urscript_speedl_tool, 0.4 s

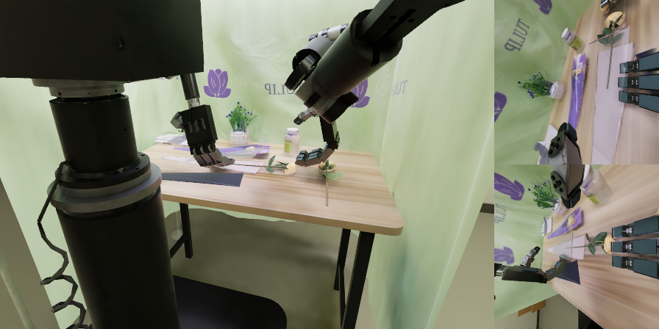R 184 264 936, -84 28 46, 5 -81 58, 95, tips -112 -48 141, -145 -155 135, -120 -176 136, -95 -195 128. L -152 306 995, 28 28 92, 74 55 -39, 114, tips -111 41 144, -160 173 130, -134 194 129, -109 215 122. Camera 408, 0 38 92, 100 0 0

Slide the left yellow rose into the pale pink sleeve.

speedl(in_tool([-0.019, -0.032, 0.034, 0.03, -0.04, -0.02]), a=5) # right
rq_move(1) # right
set_thumb([0.000, 0.016, 0.007]) # right
set_index([-0.035, -0.040, -0.013]) # right
set_middle([-0.035, -0.042, -0.014]) # right
set_ring([-0.032, -0.042, -0.015]) # right
speedl(in_tool([0.000, 0.000, 0.000, 0.00, 0.00, 0.00]), a=5) # left
rq_move(0) # left
set_thumb([0.000, 0.000, 0.000]) # left
set_index([0.000, 0.000, 0.000]) # left
set_middle([0.000, 0.000, 0.000]) # left
set_ring([0.000, 0.000, 0.000]) # left
